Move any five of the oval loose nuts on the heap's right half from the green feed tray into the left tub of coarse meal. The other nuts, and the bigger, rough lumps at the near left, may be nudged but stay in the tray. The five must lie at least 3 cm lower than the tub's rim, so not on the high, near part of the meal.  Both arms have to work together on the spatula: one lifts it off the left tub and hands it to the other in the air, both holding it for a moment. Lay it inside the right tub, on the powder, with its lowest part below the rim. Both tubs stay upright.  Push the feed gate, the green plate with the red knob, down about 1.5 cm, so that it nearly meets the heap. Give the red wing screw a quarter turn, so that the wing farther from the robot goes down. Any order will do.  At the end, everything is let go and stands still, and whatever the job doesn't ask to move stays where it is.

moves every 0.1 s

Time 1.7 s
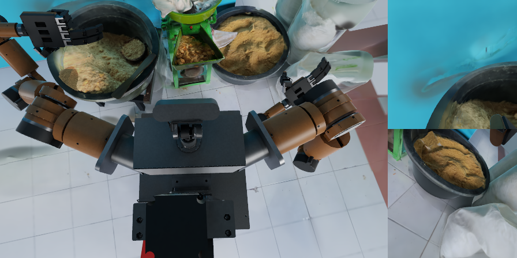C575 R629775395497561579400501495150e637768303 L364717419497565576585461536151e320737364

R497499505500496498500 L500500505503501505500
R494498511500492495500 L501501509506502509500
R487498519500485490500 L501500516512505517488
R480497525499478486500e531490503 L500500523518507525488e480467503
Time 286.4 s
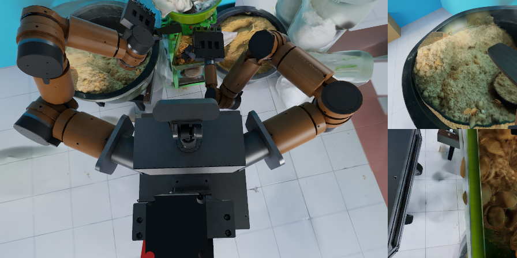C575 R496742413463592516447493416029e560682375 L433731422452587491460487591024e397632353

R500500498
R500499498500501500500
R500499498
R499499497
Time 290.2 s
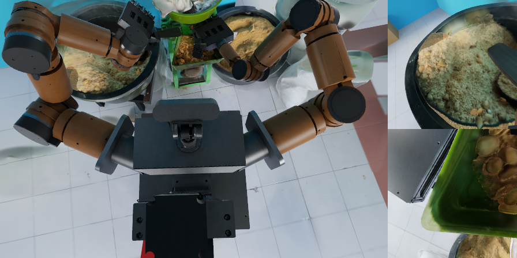C575 R504744412486597482482480404029e589657385 L432731419453588491464490593024e391631356

R503500501498498498500
R502501500497497498500
R502501500497497498500
R503500501498497498500 L500500499
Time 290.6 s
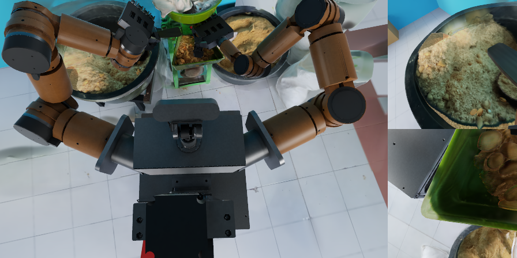C575 R505744412490597478485477404029e592656386 L432731419453588491464490593024e391631356

hold
Re499495496
Re498495496
hold
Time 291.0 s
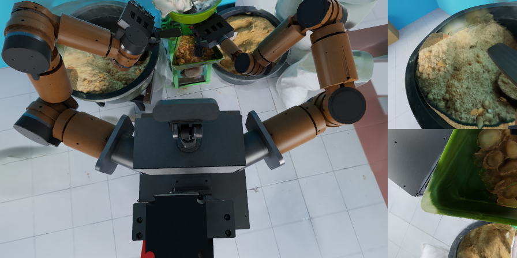C575 R505744413491597478486477404029e593654385 L432731419453588491464490593024e391631356

hold
hold
hold
hold
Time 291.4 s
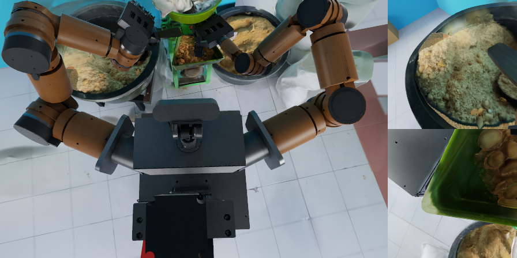C575 R505744412491597477486476404029e593654385 L432731418453588491464490593024e391631356

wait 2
R500502500
R500502500499499500500
R500502500499498500500
R501502501499498500490
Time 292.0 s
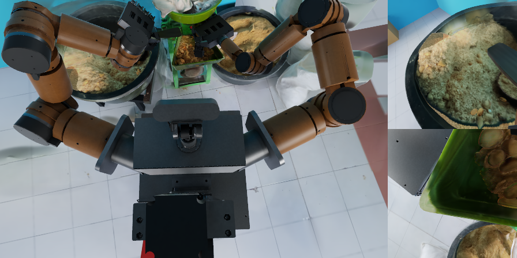C575 R505745412491597476488475404024e594654385 L432731418453588491464490593024e391631356

R501502500499497500490
R500502501e501495497
R500502501e498494495
R501501500500499500500
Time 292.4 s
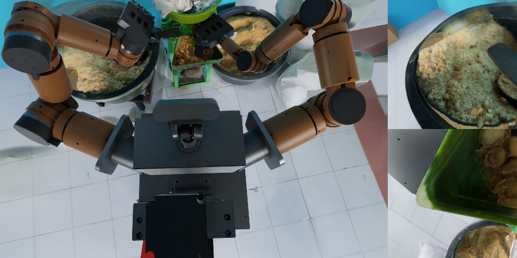C575 R505745413491597475491475404019e595653385 L432731418453588491464490593024e391631356

hold
hold
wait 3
R500501501
R500501501500499500493
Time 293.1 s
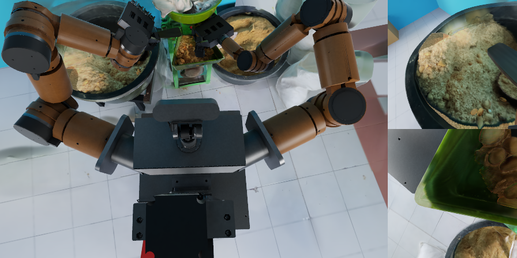C575 R505745413491596475492474404016e595653385 L432731418453588491464490593024e391631356

R501501500500500500493
Re496496496
Re497496496
hold
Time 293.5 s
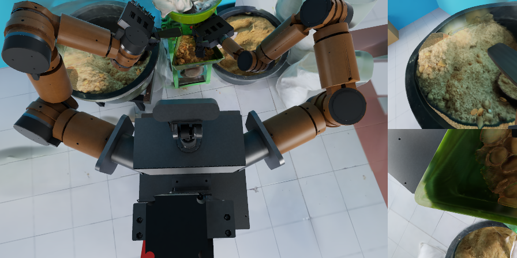C575 R505746412491596475492474404012e595652384 L432731418453588491464490593024e391631356

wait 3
R500499500
hold
R500498500501500501500
R500497499501501502500
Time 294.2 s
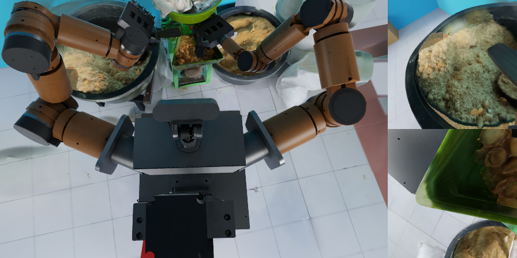C575 R505745413490596476491475404012e594652384 L432731418453588491464490593024e391631356

R499496498501503503500
R498495497502504503500e488495492
R497495494502506503500e481494488
R495494494502508503500
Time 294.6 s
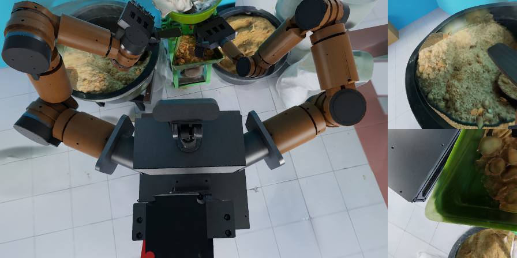C575 R505743411484596479486476404012e590651381 L432731418453588491464490593024e391631356

R496497496501504502500
R498500498
hold
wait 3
R500499499501506502500 L499500500499500499500
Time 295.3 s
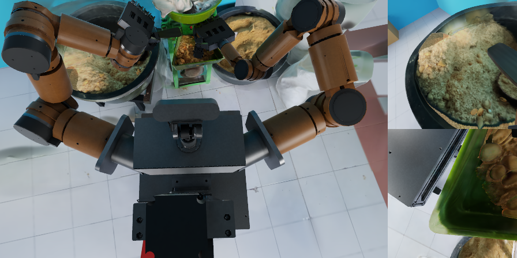C575 R504742411480596481480477405012e586652380 L432731418453588490464491593024e391631356

R500497498502511505500
R498495494505514506500
R497493494508518507500
R490489491510510504500
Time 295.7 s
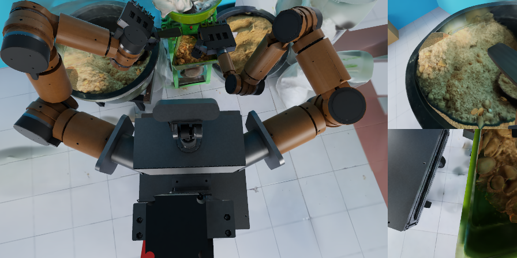C575 R504739410468595494462481409012e574657375 L432731418453588490464491593024e391630356

R485484490512501499500
R483483492513494495500
R483484493513489492500
R483484494515488491500e494500493 L507500492
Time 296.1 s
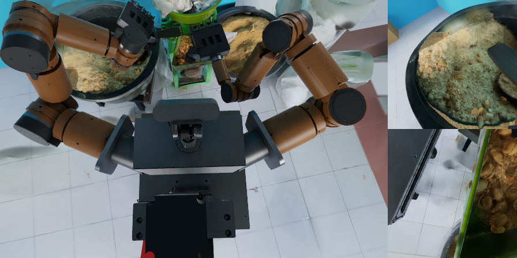C575 R496731406475596514471506405012e565657367 L432731418454588490464492593024e391630355

R482484494516488490500e493503495 L513501484500501500500
R486489495513491492500 L517501479500504500500
R490491496511494495500 L519500475500505501500e515496483
R495496497505497497500 L519499475500505502500e514496482
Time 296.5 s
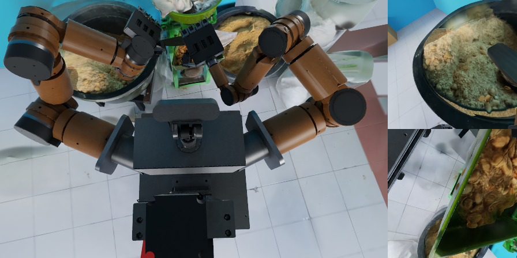C575 R491727404482594529484526405012e562658364 L440731408452588492469492595024e397629350

Re504508512 L518498477500506501500
Re506512516 L515499480499506501500
R500502501 L513499482499505501500
L508500490e505497490
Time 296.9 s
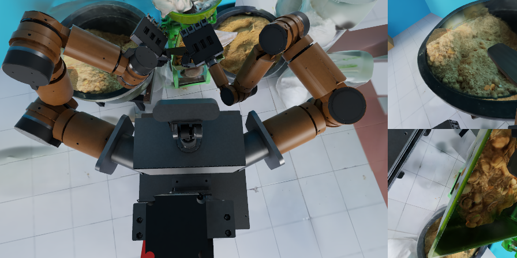C575 R491726404483594529485526405012e564660368 L447731400451587495476492597024e400628346

L501500498e503498493
hold
hold
hold
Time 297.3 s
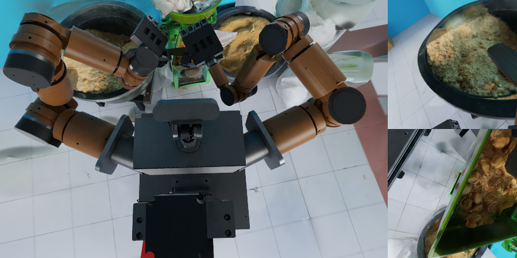C575 R491727404483594529485527405012e564660367 L447731400451587495477492597024e400628345

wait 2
R499500500
R498500500
R498501500
R497501499e502510509
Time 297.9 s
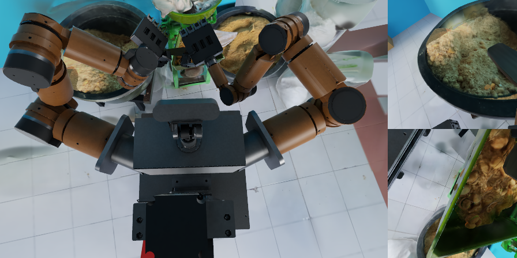C575 R490726404483594529485527405012e563660368 L447731400451587495477492597024e400628345

R498500499e503511511
R499502500
R498501500
R498501500
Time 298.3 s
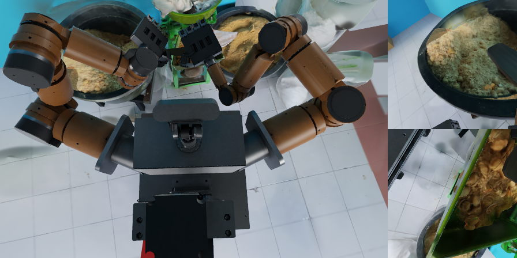C575 R489727404483594529485527405012e564663371 L447731400451587495477492597024e400628345

R498501500500500500516e502509508
R499500499500500500516e503510509
hold
R500499499
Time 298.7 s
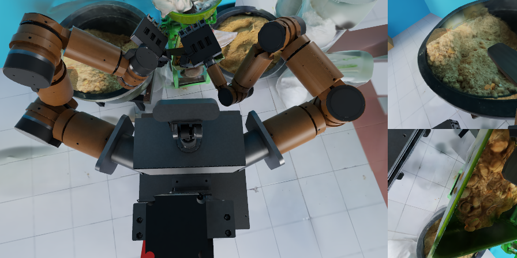C575 R489727403483594529485527405027e565665373 L447731400451587495477492597024e400628345

hold
Re501505504
Re501505504
hold
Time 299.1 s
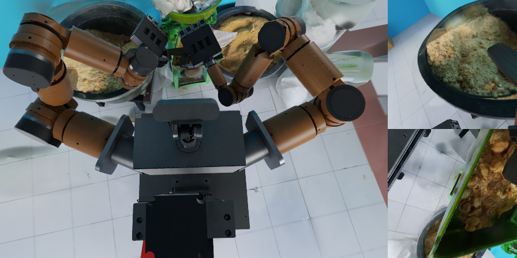C575 R489727403483594529485527405027e565666373 L447731400451587495477492597024e400628345

hold
hold
R501498500
R503497499500500501500
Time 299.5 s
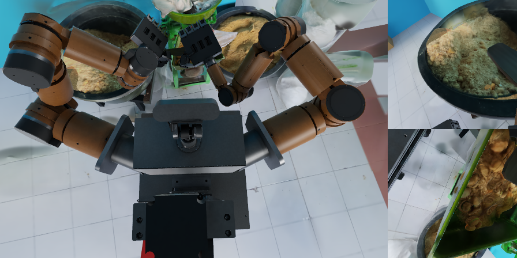C575 R489726403482594529485526405027e565666374 L447731400451587495477492597024e400628345

R505498498500499503500
R507499499499499504500
R505500500e506506509 L499500503501500501500
Re504506506 L498500505e504500495
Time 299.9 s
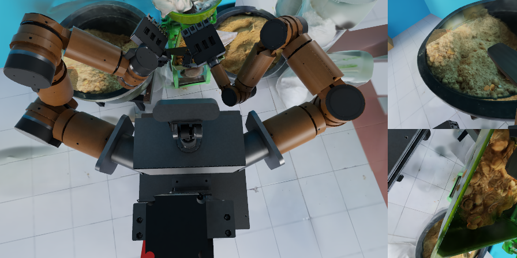C575 R491726403478594528485525404027e567667376 L446731401450587496477492597024e401628345

L493500510501497500500
L489500515501495499500
L487501519500495499500
L484501522500494499500
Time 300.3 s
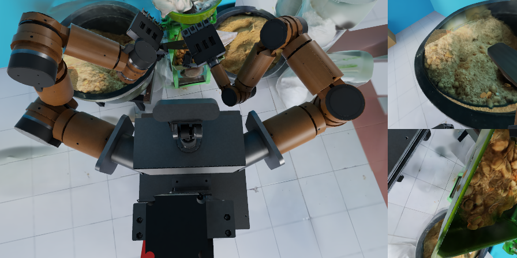C575 R491726403478594528484525404027e567668376 L441731408452587493470491595024e399628347

R498504503498501503500 L482501523500495499500
R497508506497503506500 L481500524500496499500
R496511509496505509500e498526509 L480500526e481504520
R495514511495505511500e498530510 L479500527e477504522
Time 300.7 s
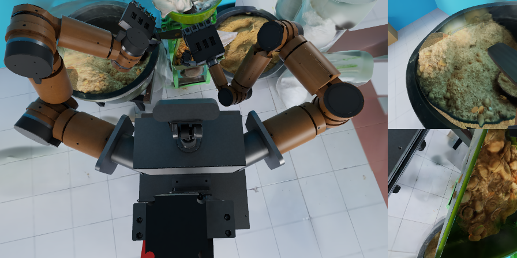C575 R490728405471592525478519404027e567674378 L433730417453588491465491593024e393629352

R495517512495505510500 L478500530500501500500
R494515512495505510500 L477499534500502500500
R494515511495504509500 L479498541500506500500
R494515512496503508500 L482498546500509500500
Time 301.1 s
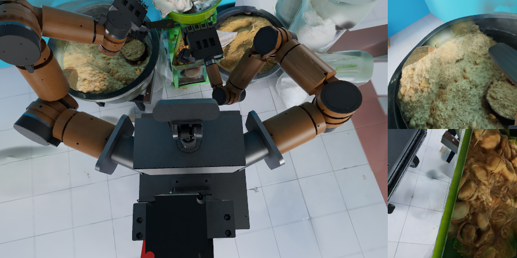C575 R487735411458589520469507405027e566684381 L424730433452588494471490595024e379631360

R495512510497502506500 L487499549500512500500
R496509508497502504500 L491500551499515499500e449522525
R498504504 L492502545499515499500e453523522
L494502540500515498500
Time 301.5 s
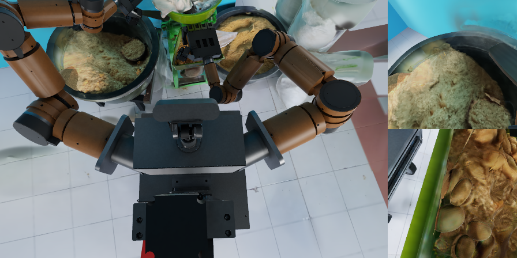C575 R485739414453586518466501406027e566689381 L419729454452587505494490599025e359639369

L495503534500516499500
L496505530499516500500
L496506525499515500500
Re503505503 L496506520500515500500
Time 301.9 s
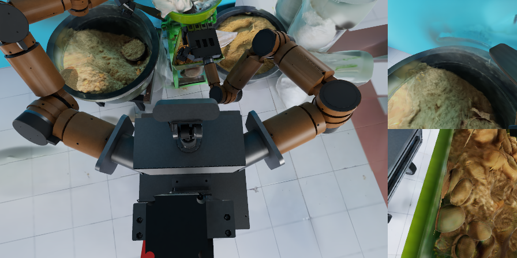C575 R485739414453586518467501406027e566689381 L418731468456588519523491597024e351646373

Re503505503 L497507515500516500500
L498508511500516500500
L496509506500516500500
L495509502500516500500
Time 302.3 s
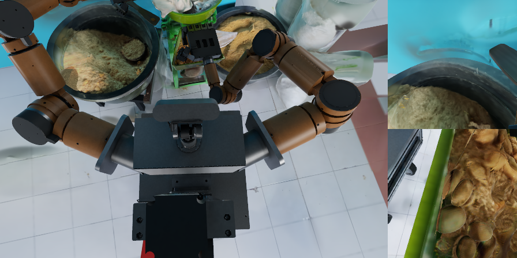C575 R485739414453586518466501406027e566690382 L417734472462588530548491587024e347654378

L495509497500515500500
L494510492500515500500
L493510489500514500500
L493510487500512500500
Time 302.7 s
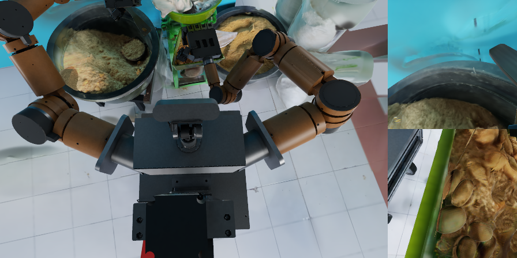C575 R485739414453586517467501406027e566690382 L415738468469587537565491576024e342661380

L494509484500512500500
L494509483500512500500
L494508483500510500500
L495507484499509500500
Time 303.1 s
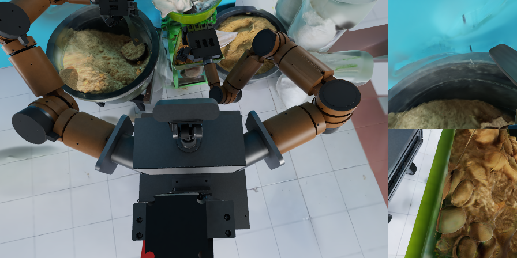C575 R485739414453586517467501406027e566690382 L412742460477587543579491561024e338666381

L497505489499506499500e491509500
Re503505503 L498503494500503500500e492507499
Re503505503 L499501497
hold
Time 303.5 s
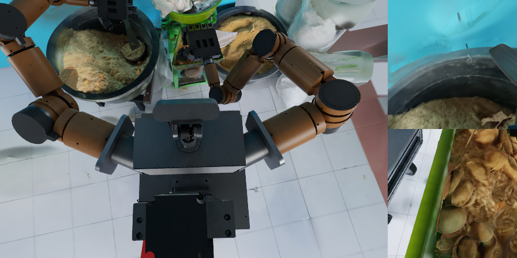C575 R485739414453586517466501406027e567691382 L411743457479588543581491557024e335668381

hold
hold
hold
hold
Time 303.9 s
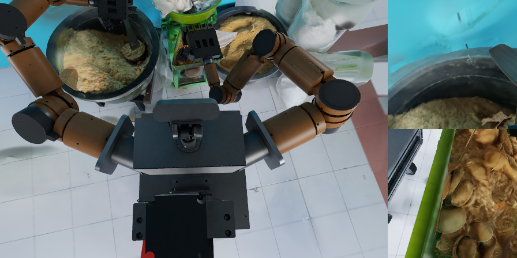C575 R485739414453586517467501406027e567691383 L411743457479588543581491557024e335669381

hold
hold
R500501500 L500505497502502500500
R500502501 L500511495504503501500
R500503501 L500511495503503501500
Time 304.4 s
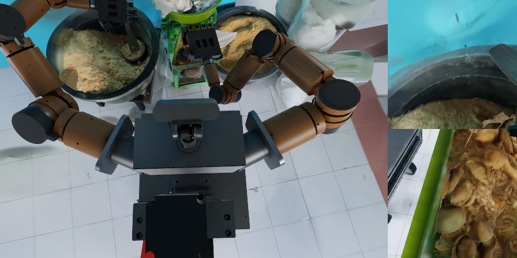C575 R485739414453586518466501406027e567692383 L411746456480586547583490554024e334670381

R500502500 L501510494503503501500
R500502500499499500500 L501512494503503501500
R500502501 L500512494503504501500
R501502501 L500513494504504501500
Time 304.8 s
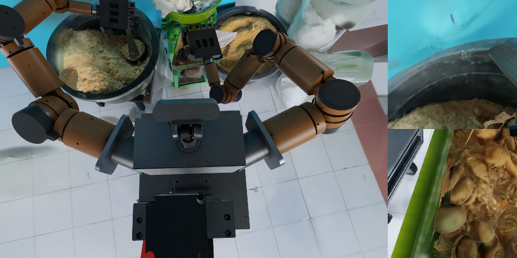C575 R485740414452586516467500406027e567692383 L412751454481582553586488549024e333672381

L500510495503502501500
L502508494504503501500
R500501500499500500500 L504509493506506502500
R500502500498500500500 L504510492506506503500
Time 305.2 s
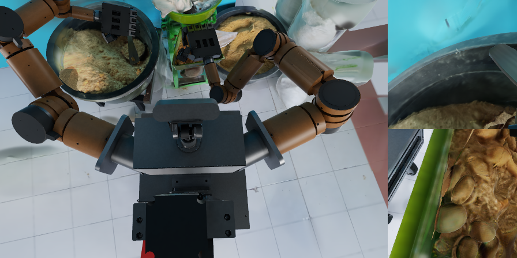C575 R485740414452586516467499405027e568692383 L413755451482577561590487542024e332673381

L502506495503503502500
Re502506502 L505498496502504502500
Re502506502 L509493496505506503500e500498500
L510492496506505503500e499497499
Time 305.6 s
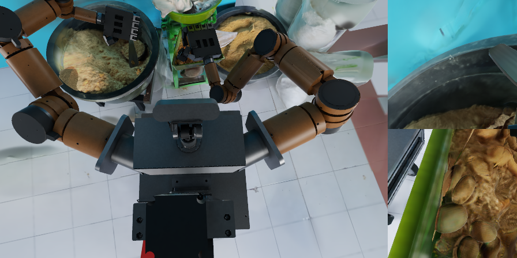C575 R485741414452587515467498406027e568693384 L415755449483574566593489536024e332672381

L511491496506505502500
L507494497504504502500
L506494498504504502500
L509492497505505503500
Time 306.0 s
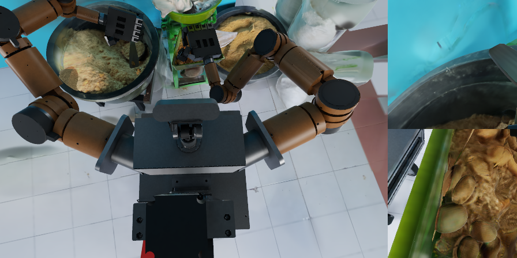C575 R485741414452587515467498406027e568693384 L419752448486567573596490528024e333669380

L510492496505505503500
L510492496506505503500e501496499
L508494496504504503500e499499500
L508493496504505502500
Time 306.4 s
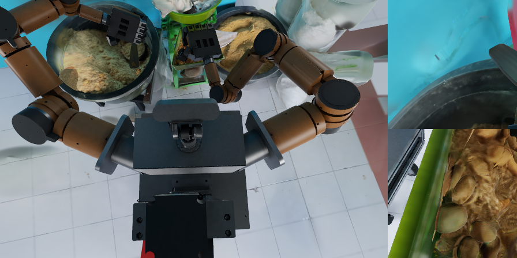C575 R485741414452587515467498406027e568693384 L423749446488561578598493520024e335667380

L509492496506506503500
L510491496506505503500
L510492497505505503500
L508494497504504503500
